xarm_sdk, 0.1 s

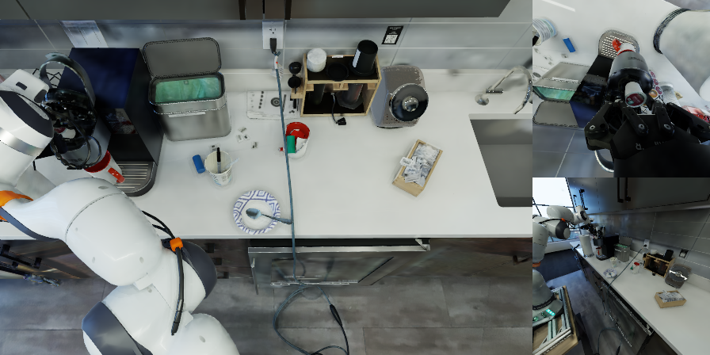R 637 503 333, 42 7 -90, -26 96 -4, 49. Camera 143 -49 1061, 45 2 -89, 3 -100 0
arm.set_servo_cartesian([636.9, 502.7, 332.5, -177.3, 25.4, -163.8])
arm.set_gripper_position(478)

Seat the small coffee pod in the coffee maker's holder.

arm.set_servo_cartesian([636.9, 499.0, 314.4, -178.0, 25.7, -165.0])
arm.set_gripper_position(89)
